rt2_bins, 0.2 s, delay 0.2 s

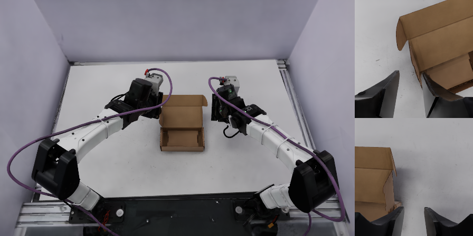R 338 -165 160, 71 9 -70, 3 -100 -9, 30. L 361 86 163, 66 -33 -67, -37 -92 9, 33. Camera -176 -4 969, 52 0 -85, -2 -100 -1

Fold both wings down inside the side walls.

0 132 131 130 129 124 129 164 129 129 128 126 128 132 163
